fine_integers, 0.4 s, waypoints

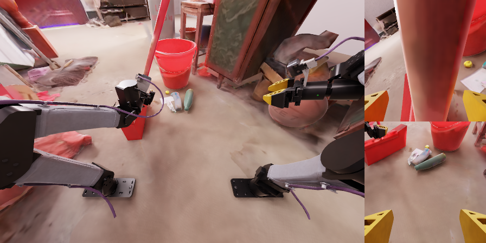R 274 -325 295, 56 68 -47, 77 -64 -1, 70. L 415 216 213, 99 9 -14, 2 -89 -45, 79. Camera -77 9 549, 63 -1 -78, 0 -100 1
27442,-32455,29495,-21509,-9935,-12783,7008,41522,21581,21310,-20894,4100,-17763,7851

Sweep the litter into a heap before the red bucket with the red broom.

27433,-32449,29479,-21517,-9931,-12762,7015,35187,21014,22781,-21267,4156,-17339,7957
